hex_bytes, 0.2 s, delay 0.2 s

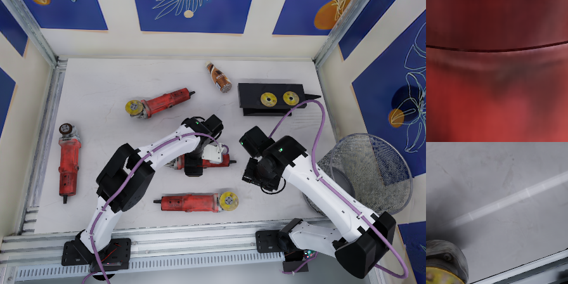R 204 774 205, 0 100 -1, 93 0 -36, 39. L 8 899 313, -1 100 1, 2 1 -100, 85. Camera 925, 8 91 40, 100 -9 0

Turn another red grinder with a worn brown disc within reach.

80A7F480380E8078039598027FB7FE80080080017B
